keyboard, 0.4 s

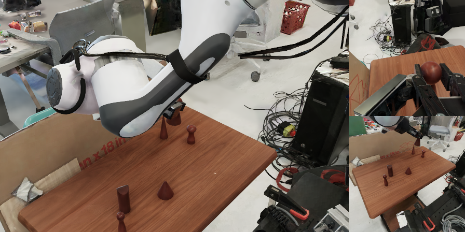R 3 527 788, 63 49 59, 65 7 -75, 31. Camera 703, 0 58 81, 100 0 0

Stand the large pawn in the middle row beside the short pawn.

> f17 w8 i2 q2 l2 x31
